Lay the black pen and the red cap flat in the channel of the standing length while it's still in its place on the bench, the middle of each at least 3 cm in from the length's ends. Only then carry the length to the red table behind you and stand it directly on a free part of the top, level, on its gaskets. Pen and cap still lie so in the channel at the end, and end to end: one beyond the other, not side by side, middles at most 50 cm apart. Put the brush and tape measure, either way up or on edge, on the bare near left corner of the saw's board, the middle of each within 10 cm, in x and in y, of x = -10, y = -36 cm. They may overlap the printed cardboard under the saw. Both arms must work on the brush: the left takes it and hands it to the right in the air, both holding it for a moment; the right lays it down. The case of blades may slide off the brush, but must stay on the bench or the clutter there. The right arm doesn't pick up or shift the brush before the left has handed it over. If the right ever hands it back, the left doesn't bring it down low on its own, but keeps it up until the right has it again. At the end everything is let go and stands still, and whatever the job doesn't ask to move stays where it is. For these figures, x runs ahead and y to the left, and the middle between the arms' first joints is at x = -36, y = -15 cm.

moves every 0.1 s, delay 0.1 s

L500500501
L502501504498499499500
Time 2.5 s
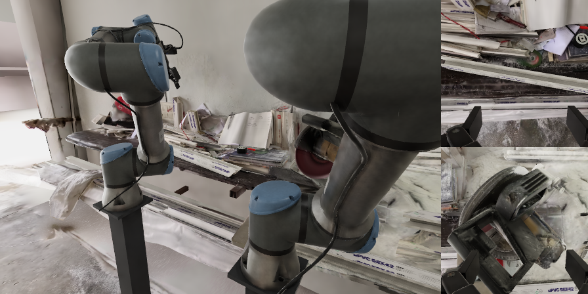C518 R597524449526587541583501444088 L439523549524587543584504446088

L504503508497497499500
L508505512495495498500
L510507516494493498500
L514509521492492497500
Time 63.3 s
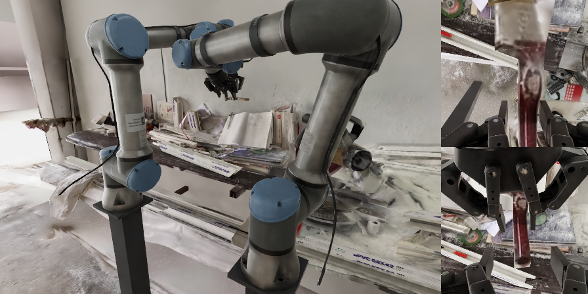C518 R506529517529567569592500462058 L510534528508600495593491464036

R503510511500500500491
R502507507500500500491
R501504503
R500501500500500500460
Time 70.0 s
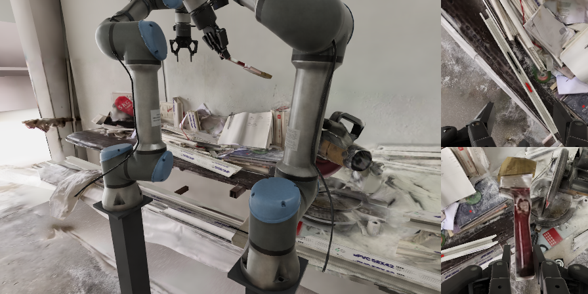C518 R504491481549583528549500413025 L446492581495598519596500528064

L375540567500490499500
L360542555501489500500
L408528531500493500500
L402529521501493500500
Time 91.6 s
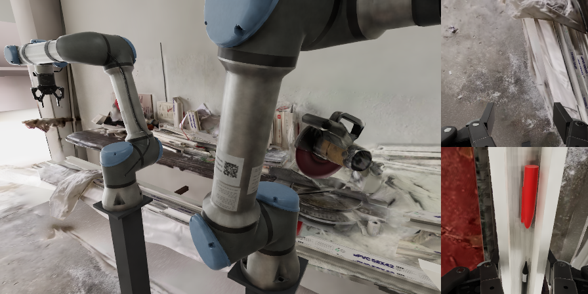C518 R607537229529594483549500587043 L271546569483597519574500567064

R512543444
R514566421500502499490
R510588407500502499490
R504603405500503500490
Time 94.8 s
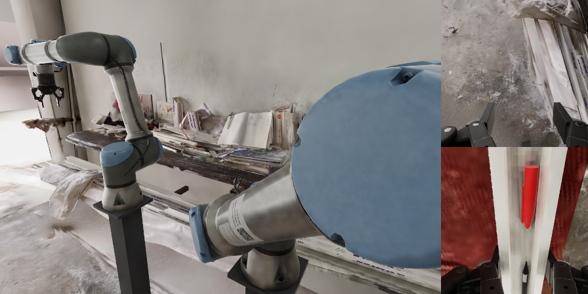C518 R609606171528594481554500584043 L271546569483597519574500567064

R499503501
R499503501
R500505501
R500500500
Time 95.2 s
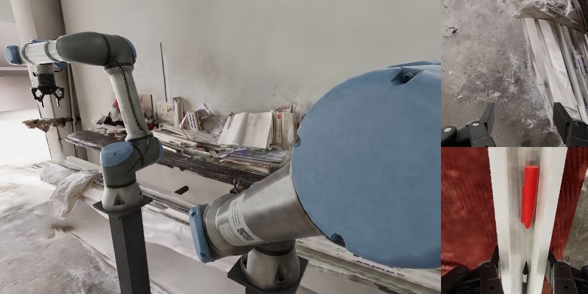C518 R609606171529594481554501584043 L271546569483597519574500567064

hold
hold
hold
hold
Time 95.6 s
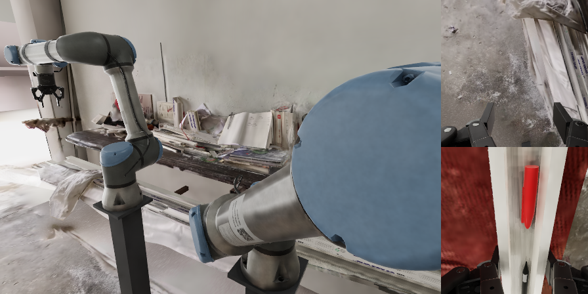C518 R609606171529594481554500584043 L271546569483597519574500567064

R500500501
R500499500500500500532
R500499500500500500532
R500479500500500500532
R499458501500500500525
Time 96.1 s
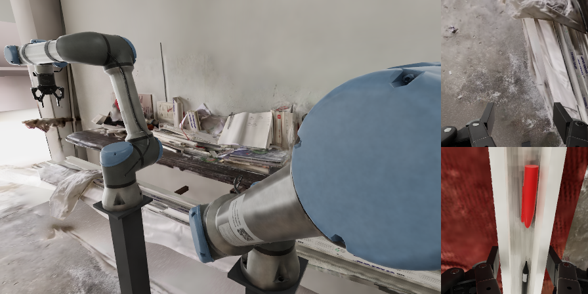C518 R609606171528594481554500584056 L271546569483597519574500567064

R494443506501500502513
R489443510501500503500
R482448517503500505500
R478451520504500506500
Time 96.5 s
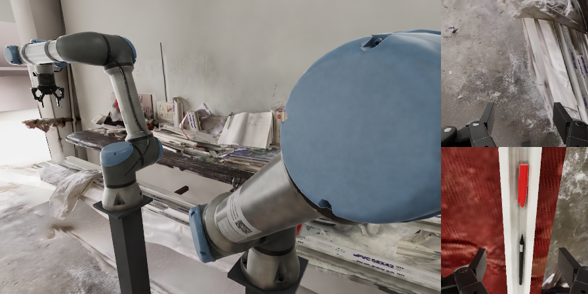C518 R606588174526595483554500584075 L271546569483597519574500567064

R475452523505500508500
R475452522504500508500
R475452523504500508500
R476452523505500507500
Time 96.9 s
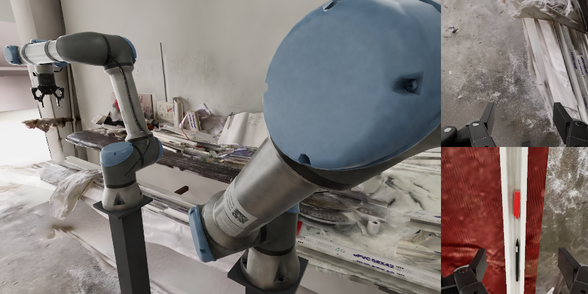C518 R597570182515598489554501584075 L271546569483597519574500567064

R484468515503500504500
R493485506
hold
R500498499
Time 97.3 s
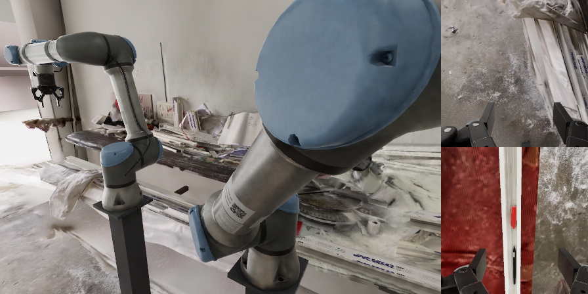C518 R593562186512599492554500584075 L271546569483597519574500567064

hold
hold
hold
hold
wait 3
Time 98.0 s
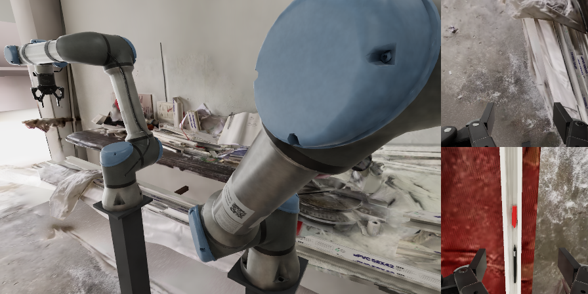C518 R593562186512599492554501584075 L271546569483597519574500567064

hold
hold
hold
hold
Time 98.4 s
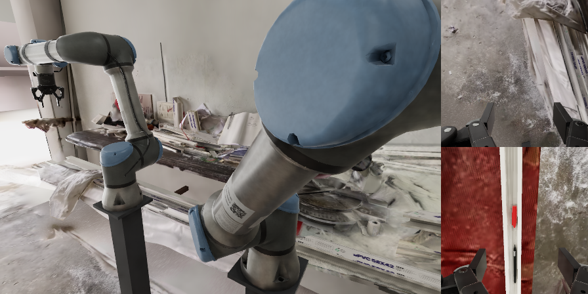C518 R593562186512599492554501584075 L271546569483597519574500567064

hold
hold
hold
hold
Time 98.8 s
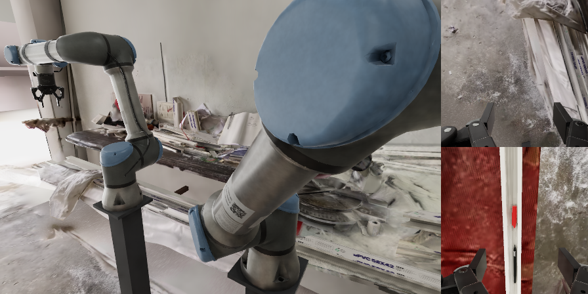C518 R593562186512599492554501584075 L271546569483597519574500567064

hold
hold
hold
hold
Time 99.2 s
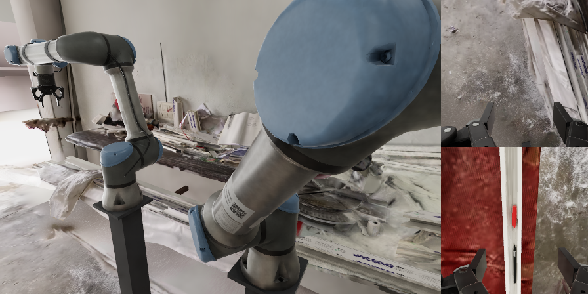C518 R593562186512599492554501584075 L271546569483597519574500567064

done
